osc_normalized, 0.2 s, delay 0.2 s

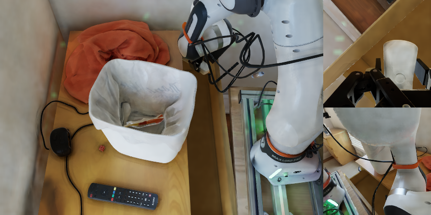R 226 -427 -72, -9 -1 -100, 62 78 -7, 54. Camera 332 433 1022, 4 -51 -86, -100 -7 0

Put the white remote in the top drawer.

[0.017, 0.006, -0.118, 0.010, -0.001, 0.046, 0.70]
